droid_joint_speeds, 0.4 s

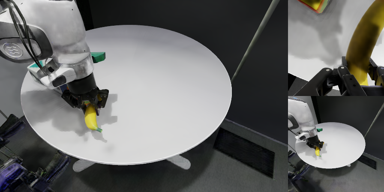R joints 19 34 -24 -138 45 164 104, 443 -109 77, -1 -4 -100, 53 -85 3, 33. Camera 239 -424 517, 59 34 -73, 52 -85 3

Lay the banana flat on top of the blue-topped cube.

[0.40, -0.13, -0.14, 0.00, -0.26, -0.10, 0.41, 1.00]
